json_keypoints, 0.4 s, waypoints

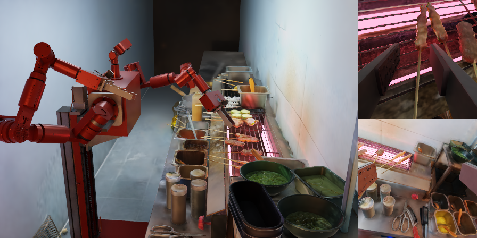R 181 -484 531, 93 -2 -38, 10 -96 27, 94. L 538 -57 283, 62 -35 -70, -34 -93 15, 33. Camera 477 -1712 904, -10 93 -34, 99 11 0
{"right": {"points": [70.2, -482.3, 576.1, 175.9, -429.6, 515.3, 186.8, -538.6, 546.3]}, "left": {"points": [463.1, -15.8, 367.4, 528.7, -81.7, 287.1, 546.7, -33.0, 279.1]}}

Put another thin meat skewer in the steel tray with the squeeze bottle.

{"right": {"points": [70.4, -482.2, 576.0, 176.0, -429.5, 515.1, 187.0, -538.5, 546.1]}, "left": {"points": [496.1, -28.6, 370.6, 561.6, -93.7, 289.8, 579.2, -45.5, 281.9]}}
